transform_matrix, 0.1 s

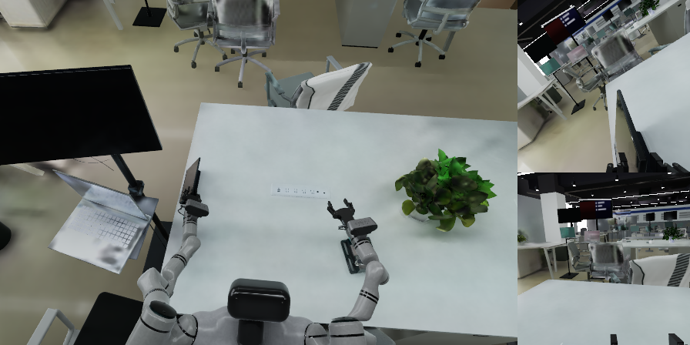R 519 -316 232, 93 27 -26, 27 -96 -3, 64. L 605 314 102, 94 18 -29, -1 -83 -55, 33. Camera -88 -4 1321, 56 1 -83, 6 -100 3
right matrix: 0.255 0.274 0.927 0.519 0.041 -0.961 0.273 -0.316 0.966 -0.031 -0.256 0.232; gripper: 0.064
left matrix: 0.339 -0.006 0.941 0.605 -0.520 -0.835 0.182 0.314 0.784 -0.550 -0.286 0.102; gripper: 0.033

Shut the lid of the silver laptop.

left matrix: 0.340 -0.003 0.940 0.593 -0.523 -0.832 0.187 0.315 0.781 -0.555 -0.284 0.109; gripper: 0.043
